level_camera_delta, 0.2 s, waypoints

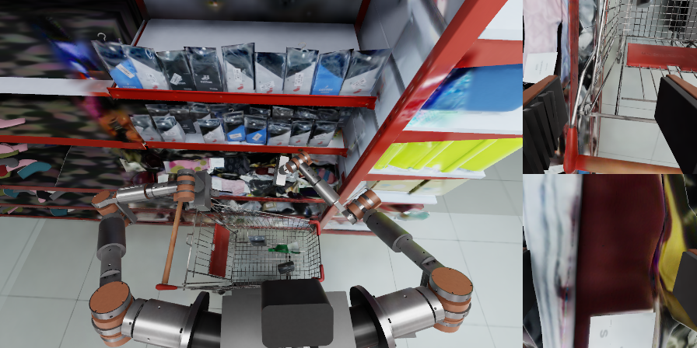R 79 1138 626, -18 90 39, 17 -36 92, 72. L -226 968 406, 9 99 11, 4 10 -99, 49. Camera 1538, 0 88 48, 100 0 0

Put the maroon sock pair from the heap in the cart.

R499503500500499500487 L500500500500500500501
